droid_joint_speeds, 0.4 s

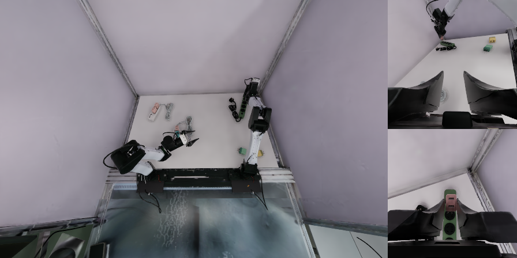R joints -11 137 110 -2 8 5, 643 -441 102, 83 -30 -46, -34 -94 -1, 26. L joints -47 81 15 70 16 17, 224 9 170, 44 -90 6, -85 -44 -30, 48. Camera -190 -9 958, 50 3 -86, 0 -100 -4

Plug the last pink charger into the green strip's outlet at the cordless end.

[0.00, 0.03, -0.03, 0.06, 0.00, 0.00, 0.86, 0.00, 0.00, 0.00, 0.00, 0.00, 0.00, 0.41]
